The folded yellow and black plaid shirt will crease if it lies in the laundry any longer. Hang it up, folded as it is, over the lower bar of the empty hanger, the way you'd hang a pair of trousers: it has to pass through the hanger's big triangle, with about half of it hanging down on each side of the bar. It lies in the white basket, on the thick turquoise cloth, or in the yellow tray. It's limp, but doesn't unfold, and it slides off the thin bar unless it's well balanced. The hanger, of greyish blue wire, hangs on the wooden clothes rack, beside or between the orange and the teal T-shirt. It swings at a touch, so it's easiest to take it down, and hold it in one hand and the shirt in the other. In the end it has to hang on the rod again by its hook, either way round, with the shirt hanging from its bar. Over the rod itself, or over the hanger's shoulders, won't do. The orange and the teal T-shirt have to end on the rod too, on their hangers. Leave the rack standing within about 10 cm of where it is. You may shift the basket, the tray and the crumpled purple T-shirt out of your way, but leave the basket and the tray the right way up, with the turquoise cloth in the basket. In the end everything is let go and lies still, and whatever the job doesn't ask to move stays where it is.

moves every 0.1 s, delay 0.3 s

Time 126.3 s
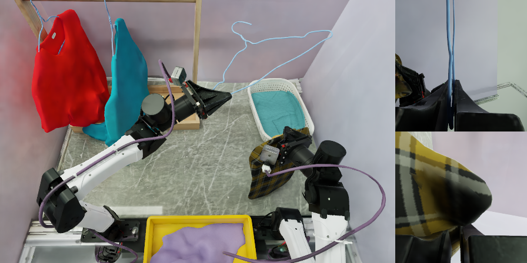C558 R573659354459526588499404528008 L527627358585476546479403488004

R498474497522499498492 L502529505491500511498
R501491498518501500492 L499514502495500507497
R502501502512501500492 L498509501496500506498
R503500505510502501492 L499506500496500505498
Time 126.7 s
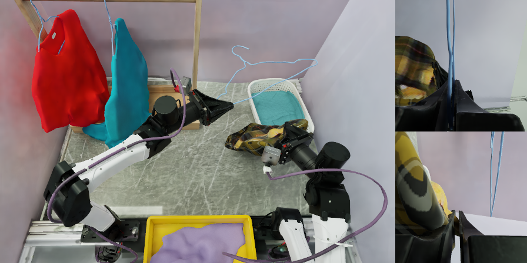C558 R571652353455514588497401515008 L531642362587492548491400499004

R503498508509502501492 L499504499497501504498
R504500506508502501492 L499502499497501504498
R504499505508503501492 L499501499497501503498
R504499505507503501492 L499500499497501503498
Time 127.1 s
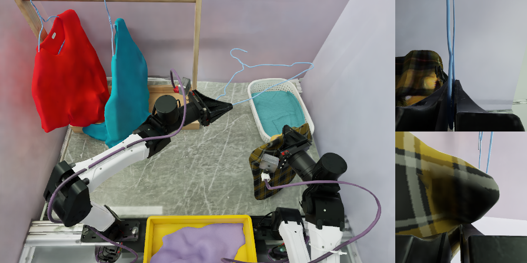C558 R571655351455509589497400509008 L530644362587494549493400501004

R503499506507503501492 L499499499498501503498
R504498506507503501492 L499498499498500503498
R504497506507503501492 L499498499498500503498
R505495506506504501492 L499498499498500503498
